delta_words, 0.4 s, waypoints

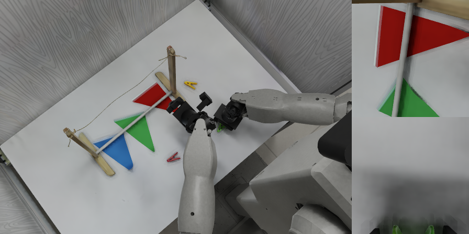R 198 1363 298, -12 98 -13, 82 3 -57, 42. L 13 1192 309, -34 82 46, 64 56 -52, 89. Camera 1376, 0 97 23, 100 0 0

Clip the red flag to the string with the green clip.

R down 2 near 1 tipaway 0 close 1 L left 1 down 4 away 11 tipnear 2 cw 2 tipleft 3
